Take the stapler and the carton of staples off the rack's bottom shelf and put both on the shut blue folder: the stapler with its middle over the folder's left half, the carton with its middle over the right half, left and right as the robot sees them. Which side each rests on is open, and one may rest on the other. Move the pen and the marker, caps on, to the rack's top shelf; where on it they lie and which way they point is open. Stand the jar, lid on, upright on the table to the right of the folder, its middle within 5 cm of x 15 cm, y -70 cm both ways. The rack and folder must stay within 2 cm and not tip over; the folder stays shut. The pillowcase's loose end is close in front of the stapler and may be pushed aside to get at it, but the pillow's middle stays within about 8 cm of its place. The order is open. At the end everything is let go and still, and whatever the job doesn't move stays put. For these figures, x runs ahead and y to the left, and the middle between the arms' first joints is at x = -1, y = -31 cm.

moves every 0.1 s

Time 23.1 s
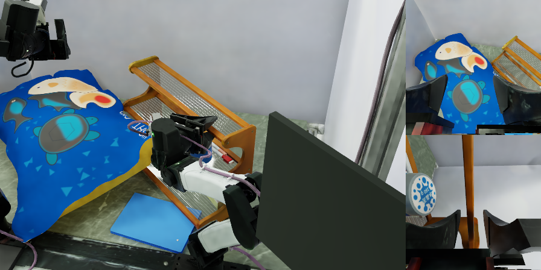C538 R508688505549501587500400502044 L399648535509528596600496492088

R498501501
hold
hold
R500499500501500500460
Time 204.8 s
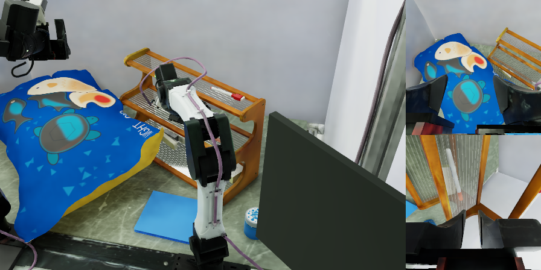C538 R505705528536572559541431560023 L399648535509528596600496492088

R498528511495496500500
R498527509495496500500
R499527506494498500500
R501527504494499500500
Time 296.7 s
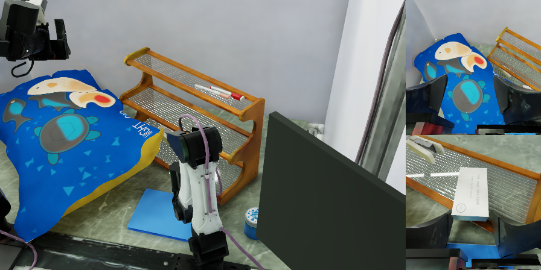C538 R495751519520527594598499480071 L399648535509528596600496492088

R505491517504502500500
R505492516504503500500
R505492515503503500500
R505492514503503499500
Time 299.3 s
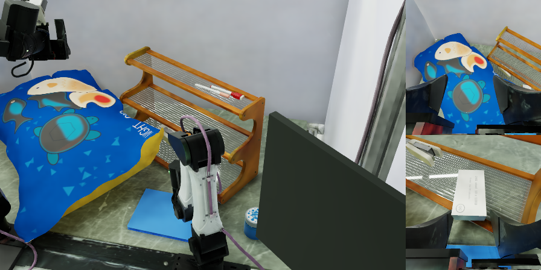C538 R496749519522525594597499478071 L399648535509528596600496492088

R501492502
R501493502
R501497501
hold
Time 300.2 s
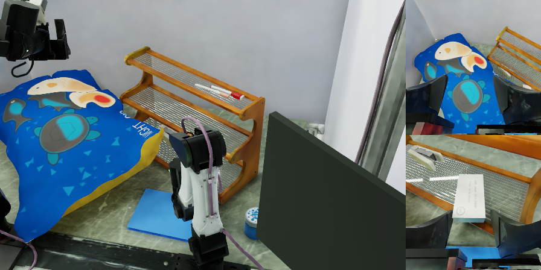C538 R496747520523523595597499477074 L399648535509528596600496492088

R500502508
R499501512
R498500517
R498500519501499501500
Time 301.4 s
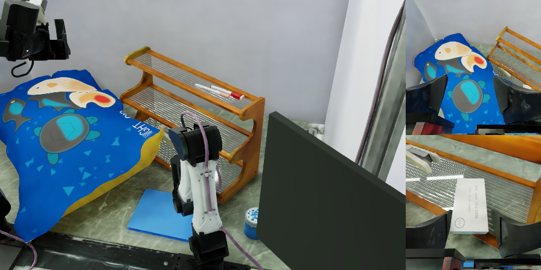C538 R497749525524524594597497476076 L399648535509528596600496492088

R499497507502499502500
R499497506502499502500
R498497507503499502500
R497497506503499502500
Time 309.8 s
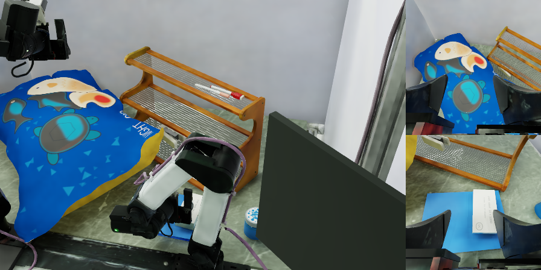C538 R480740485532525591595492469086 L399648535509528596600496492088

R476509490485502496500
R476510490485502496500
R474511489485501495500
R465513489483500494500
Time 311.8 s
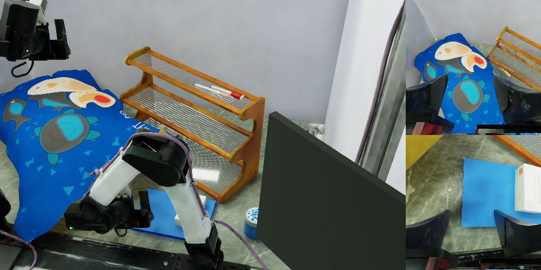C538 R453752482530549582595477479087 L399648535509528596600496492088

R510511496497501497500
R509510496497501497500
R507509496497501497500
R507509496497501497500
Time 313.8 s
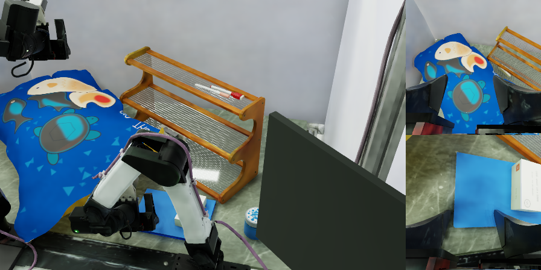C538 R457754481532551580594474479087 L399648535509528596600496492088

R510497499
R510498499
R510497499
R509497499
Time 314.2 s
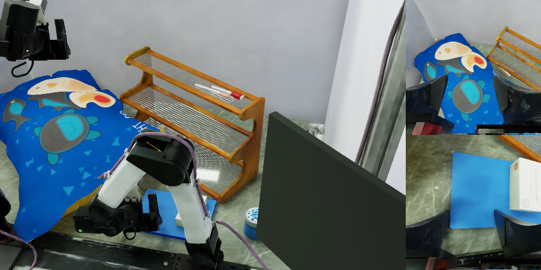C538 R459754481531551580595477478087 L399648535509528596600496492088

R510496499
R510496499499499497500
R511496499499499497500
R512496498499499496500
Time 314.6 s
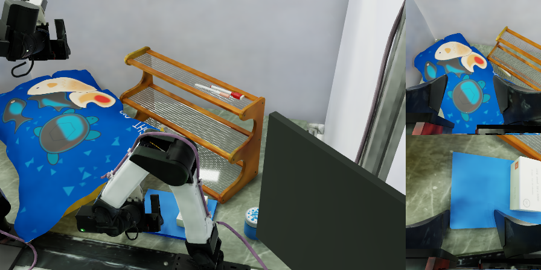C538 R460755481530552580595479478088 L399648535509528596600496492088

R512495498499499495500
R512495498499500495500
R511495499499500495500
R511495499499499494500
R511495499499499494500
R511495499499499494500
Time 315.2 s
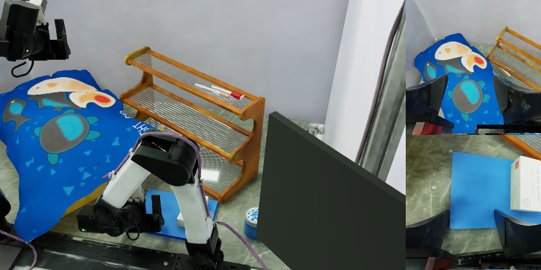C538 R460755481530552580595479478088 L399648535509528596600496492088

R510495499499499494500
R510495499500500495500
R508496499500500495500
R506497500500500497500
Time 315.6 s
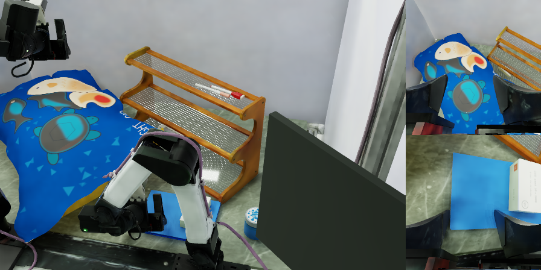C538 R462754480531552579595475479088 L399648535509528596600496492088

R503497501
R501498501
R500498501
R498499501
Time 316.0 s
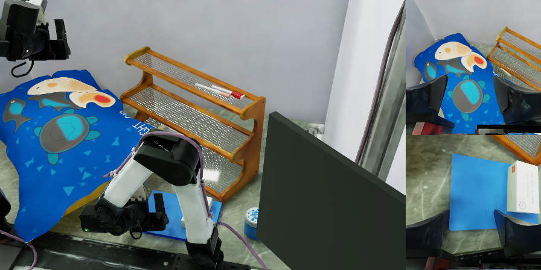C538 R463754480532552579594473479088 L399648535509528596600496492088

R497500501
R497500501
R497500501
R497500501
R497500501
R497500501
R497500501
R497500501
R497500501
R497500501
R497500501
R497500501
R497500501
R497498501
R497497501501500500500
R498492501502500501500
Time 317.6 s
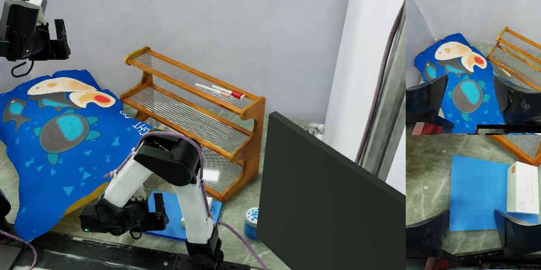C538 R463753480532551579594473479088 L399648535509528596600496492088

R498487502503500501500
R500478503507501505500
R502470505510502508500
R502469508510504513500
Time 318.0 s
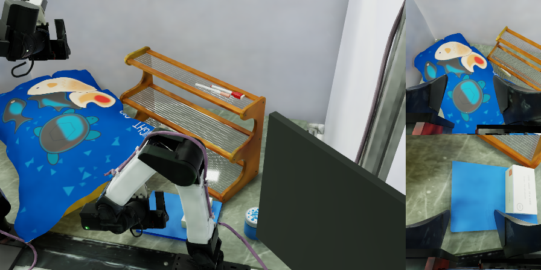C538 R463749481531549582595479476088 L399648535509528596600496492088

R502475509508506517500
R498489511503509521500
R495500513500511524500
R492506515498512528500
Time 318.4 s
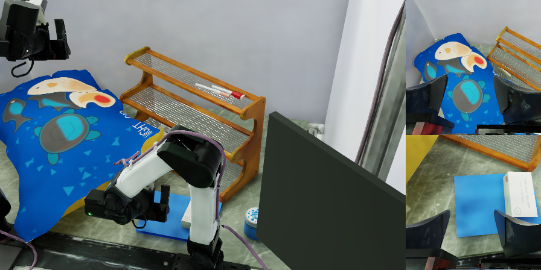C538 R464744486530548582595496468088 L399648535509528596600496492088

R490509513497512531500
R489508513497512533500
R487505514497511534500
R486502517499510534500
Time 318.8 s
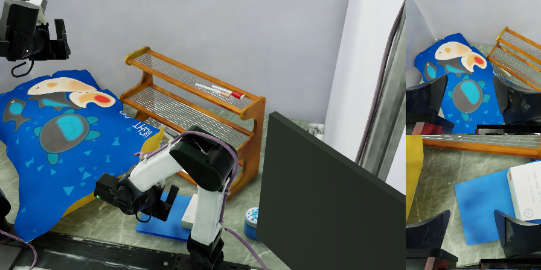C538 R466744491529555579588518456088 L399648535509528596600496492088

R485500518501510535500
R484498520502509535500
R484497521503508535500
R485494523504507535500
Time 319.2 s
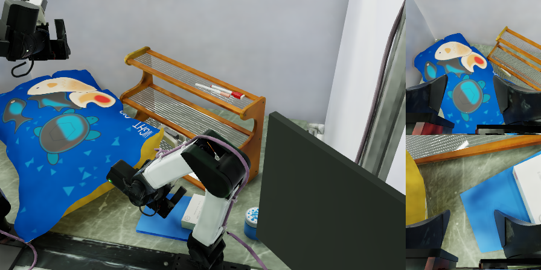C538 R468744497524558578574540447088 L399648535509528596600496492088

R485491524506506534500
R485487526509505534500
R485484527511504534500
R487481528513504534491
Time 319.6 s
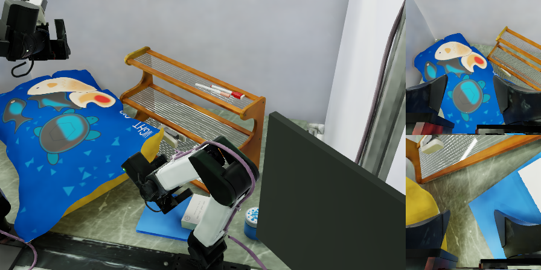C538 R470742503519557580557560443087 L399648535509528596600496492088

R488478529514503535491
R490474528517502534473
R493470527519501533479
R495465526522500532465
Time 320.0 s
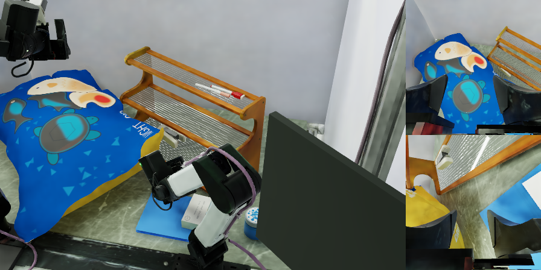C538 R475740509515551585536577447057 L399648535509528596600496492088

R497460526524500531478
R497460528525499530479
R496460530525498529493
R490469537520496526495
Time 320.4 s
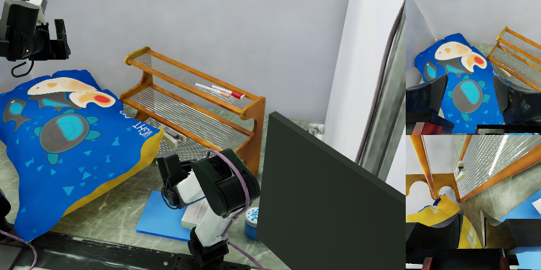C538 R481736516513539591516590459034 L399648535509528596600496492088

R485479543516494523500
R479488547511492519500
R475487551510491518500
R473476548512491517500
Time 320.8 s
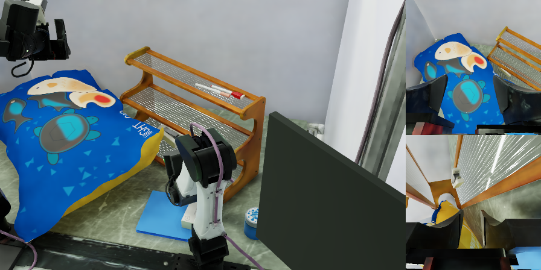C538 R482743526512542590506590457033 L399648535509528596600496492088

R473476549512491516500
R476482546510491515500
R478486544508492513500
R479487540507492512500
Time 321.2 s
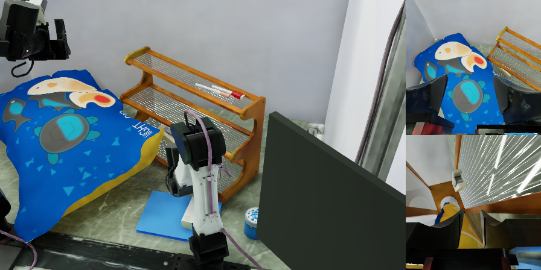C538 R480746537508543590500590457033 L399648535509528596600496492088

R479484535508493511500
R480483532508493511500
R482484528508493510500
R484483525508493509500
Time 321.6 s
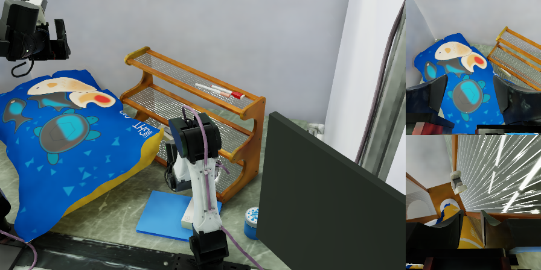C538 R478748543506544590497590456033 L399648535509528596600496492088

R485481521508493508500
R485481519508494507500
R486482518507494507500
R487483519507495506500
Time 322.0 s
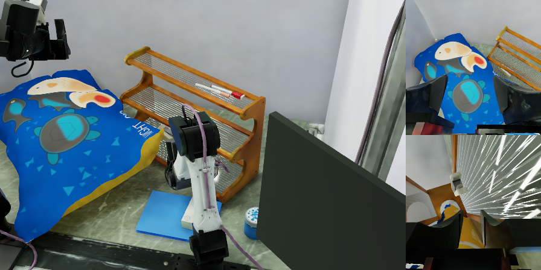C538 R478749546506544590496590456033 L399648535509528596600496492088

R488485520507495505500
R489486518506495505500
R489485515506495505500
R489484513506495505500
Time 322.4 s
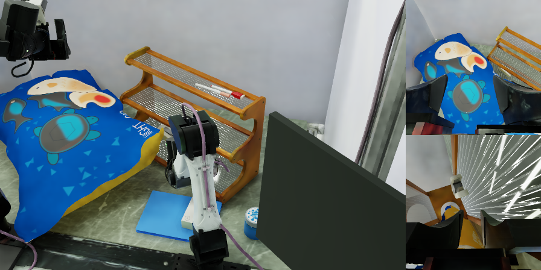C538 R478749548506544590495590456033 L399648535509528596600496492088

R488483512506494505500
R488483511506494505500
R488483511506494505500
R488484511506494505500
R488485510506495505500
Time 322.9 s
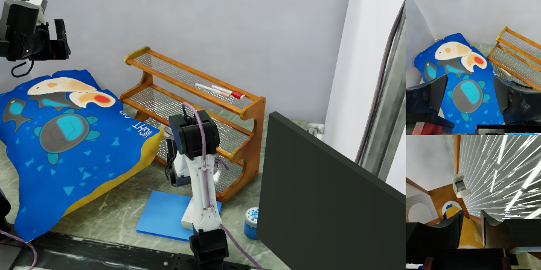C538 R477748549504543590494590457033 L399648535509528596600496492088

R491488507505496504500
R494491504504497502500
R496494502503498501500
R499496501
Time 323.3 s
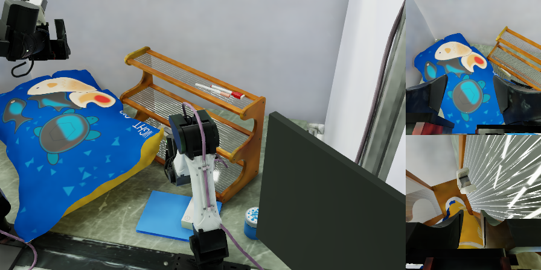C538 R475745550499540592493592460033 L399648535509528596600496492088

hold
hold
R502502500
R501502499
R501502499
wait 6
R501504502497502499500
R502507505496502499500
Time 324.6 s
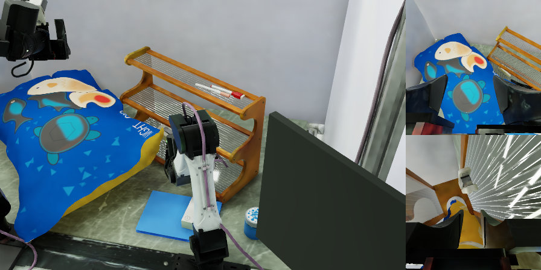C538 R475745551500539592493592461033 L399648535509528596600496492088

R503510513493504499500
R503513519492506500500
R504514522490507500500
R505516522489508501500
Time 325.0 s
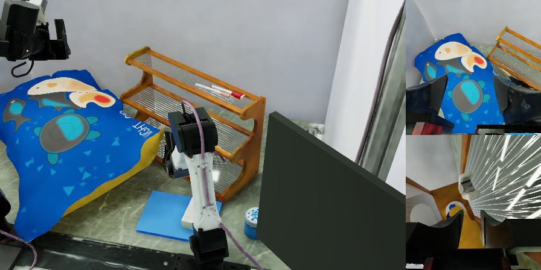C538 R475746557503543590493590458033 L399648535509528596600496492088

R507516517488508501500
R508516513488507502500
R510515508488506502500
R510515506488506503500
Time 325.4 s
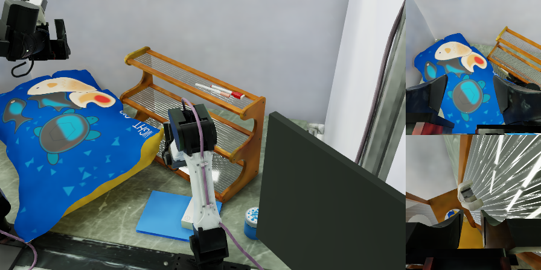C538 R476748563506549587490587451033 L399648535509528596600496492088

R508512504490505503500
R505509504492504503500
R503508501495503502500
R502507501497502502500
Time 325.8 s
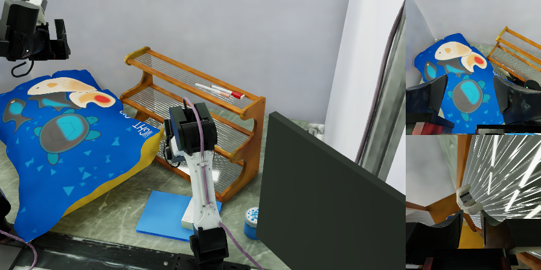C538 R477749564508553584488584448033 L399648535509528596600496492088

R502508501
R502508502499502502500
R502510500498501502500
R502514498497501501500
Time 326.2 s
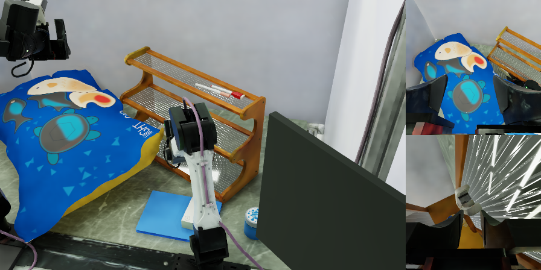C538 R477750565508553584487585448033 L399648535509528596600496492088

R503518495495501500500
R503520492493501499500
R503522490491501499500
R504525488490500498500
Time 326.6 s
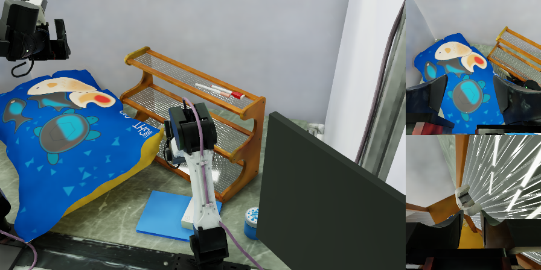C538 R477750565508552585487585449032 L399648535509528596600496492088

R504527486489500498500
R505529485488500498500
R504529485488500498500
R503529485488499497500
R503529485488499497500
R503529485488499497500
R503529485488499497500
R503529485488499497500
R503528485488499497500
R503527486489499498500
R503527486489499498500
R503527486489499498500
R503527485489499498495
R503528484488499498495
R503528482486499497494
R504528481485499497495
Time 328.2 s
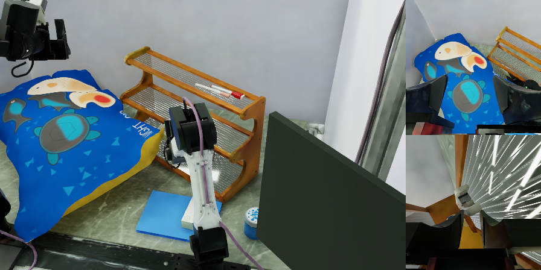C538 R477750565508553584487585448030 L399648535509528596600496492088

R504528478484498497495
R504528475484498497500
R505529472484497497500
R505529469483497496500
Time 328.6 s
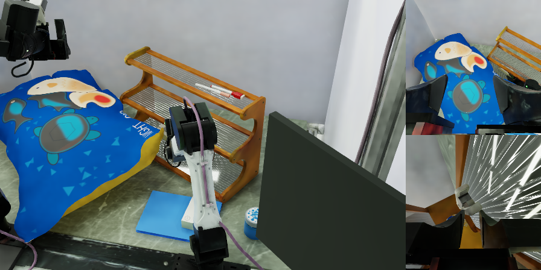C538 R477749566507554584486584447028 L399648535509528596600496492088

R505530466483496496500
R506531464483496495500
R506531462483496495500
R507532461482496494500
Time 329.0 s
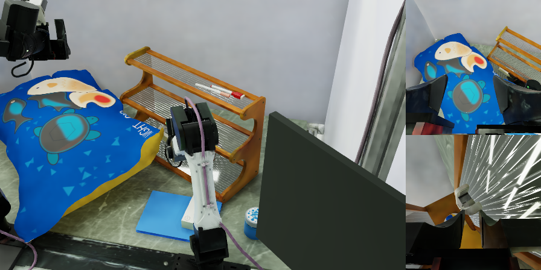C538 R477749563506556583488583445027 L399648535509528596600496492088

R507532459482496494500
R507532457482496494500
R508532455482496494500
R508531454481496495500
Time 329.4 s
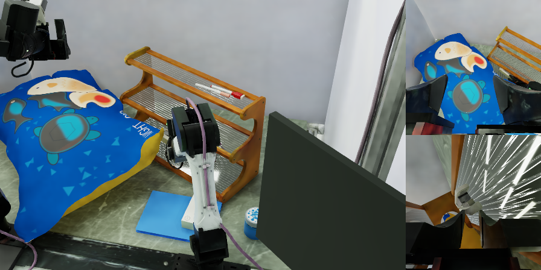C538 R478749559505558581490581442026 L399648535509528596600496492088

R508531454481496495500
R509531454481496495500
R508528457484496495500
R508526460485497495500
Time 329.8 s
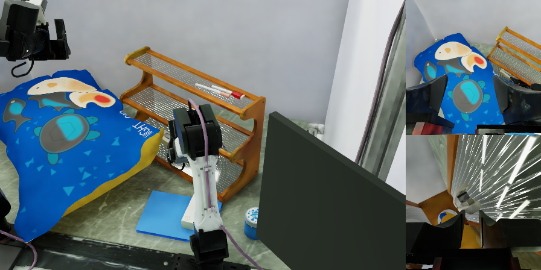C538 R479749555504561579493579439026 L399648535509528596600496492088

R506518469491497496500
R505510478497498497500
R504504484501499498500
R503499488504500498500
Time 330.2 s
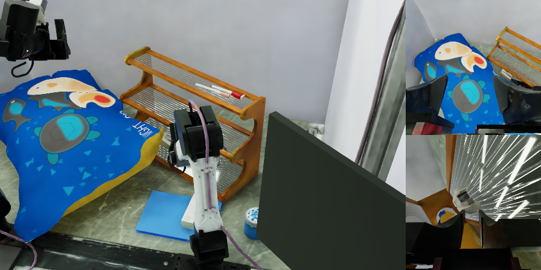C538 R479749552504560580494580441026 L399648535509528596600496492088

R503494492506500498500
R504490494508501498500
R503485496510501498500
R503480497513502498500
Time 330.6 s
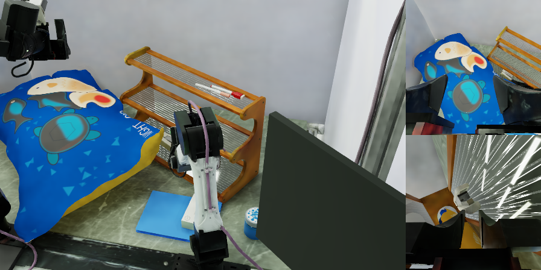C538 R480749551503556583494583444026 L399648535509528596600496492088

R503475494515503499500
R502470491518503499500
R500469487518503501505
R496468486519503503505
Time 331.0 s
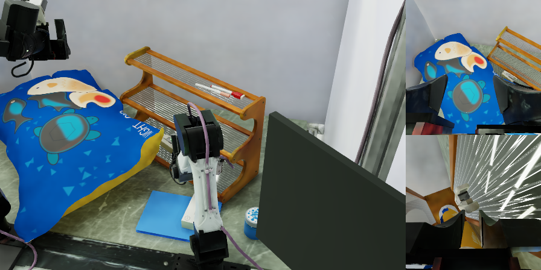C538 R482750546506550586495587450028 L399648535509528596600496492088

R493466489518502504500
R493468494516502504500
R493470498513501505500
R493473498511501505500
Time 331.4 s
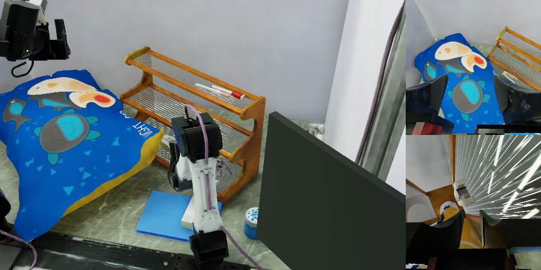C538 R481749543506546589495589454030 L399648535509528596600496492088

R493476498509500505500
R493479496508500505500
R492481496507500505500
R492482496507500504500
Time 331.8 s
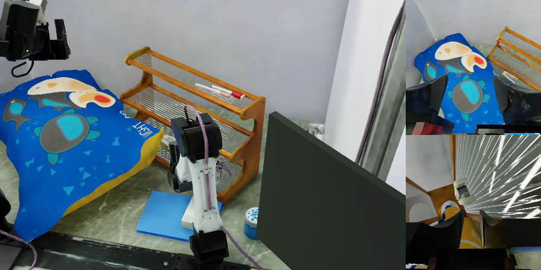C538 R481749542506545589494589456030 L399648535509528596600496492088

R492482497507499504500
R493482497507499504500
R493482498506499504500
R493482498506499503500
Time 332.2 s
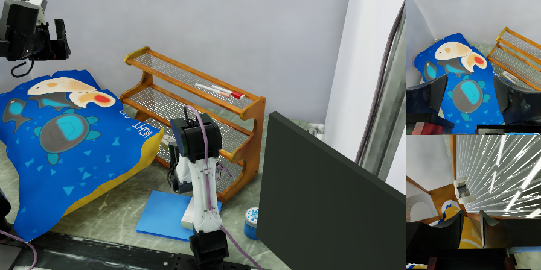C538 R481749542506544590494590456030 L399648535509528596600496492088

R493482499506499503500
R493483499506499503500
R496484502505500503500
R499486504505501503500
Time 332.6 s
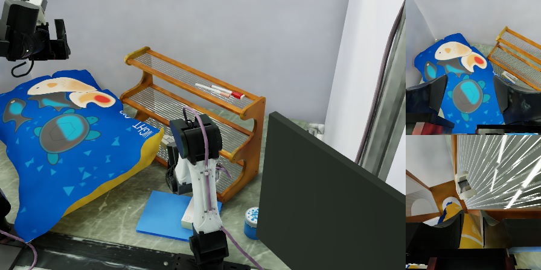C538 R479747540504542590494590458030 L399648535509528596600496492088

R500489504504501502500
R501493503503501501500
R501497502
R501499501
